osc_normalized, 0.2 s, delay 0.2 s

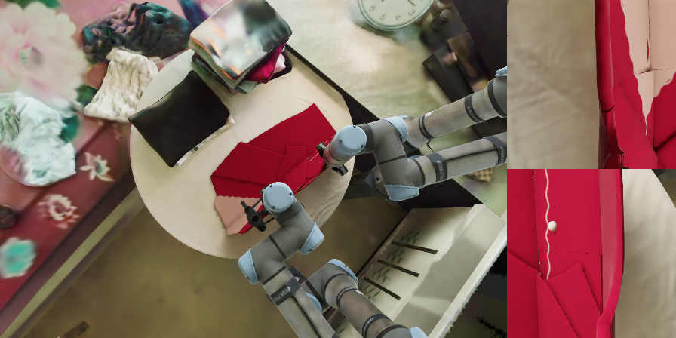R 257 -124 239, -7 1 -100, -98 17 7, 9. L 299 112 237, -7 2 -100, 98 -18 -7, 10. Camera 347 183 1360, 8 -11 -99, -75 -66 1

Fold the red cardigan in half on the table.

[0.151, -0.027, 0.044, 0.020, 0.080, -0.001, 1.00, 0.151, -0.027, 0.041, 0.014, 0.076, 0.000, 0.99]
